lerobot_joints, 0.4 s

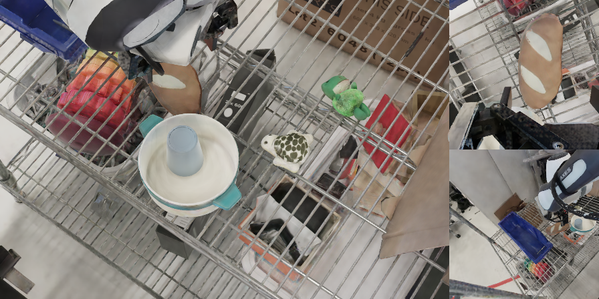R joints 21 45 -15 -97 27 141 101, 677 111 88, 4 12 -99, 94 -35 -1, 88. Camera 323 -244 912, 32 26 -91, 62 -78 0
{"j1.pos": 21.3, "j2.pos": 45.0, "j3.pos": -14.7, "j4.pos": -97.2, "j5.pos": 26.6, "j6.pos": 141.1, "j7.pos": 100.7, "grip.pos": 100}

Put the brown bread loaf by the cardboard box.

{"j1.pos": 22.4, "j2.pos": 45.2, "j3.pos": -14.3, "j4.pos": -97.6, "j5.pos": 28.9, "j6.pos": 142.7, "j7.pos": 105.2, "grip.pos": 100}
